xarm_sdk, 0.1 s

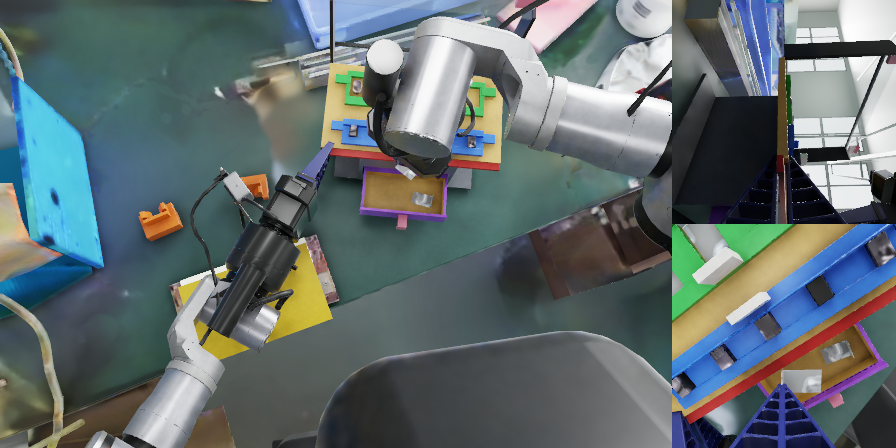R 424 -102 135, 16 -6 -99, -74 -66 -8, 1. L 468 -1 106, 82 -57 0, 0 0 100, 8. Camera 152 36 919, 24 -4 -97, -15 -99 0
right.set_servo_cartesian([424.0, -102.2, 134.8, -175.3, -8.5, -48.8])
right.set_gripper_position(7)
left.set_servo_cartesian([468.2, -1.3, 106.0, 90.1, 0.3, 55.2])
left.set_gripper_position(68)

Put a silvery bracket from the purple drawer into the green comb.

right.set_servo_cartesian([439.9, -122.0, 146.9, -171.4, -8.0, -57.4])
right.set_gripper_position(0)
left.set_servo_cartesian([468.3, -1.3, 106.2, 90.1, 0.3, 55.1])
left.set_gripper_position(0)
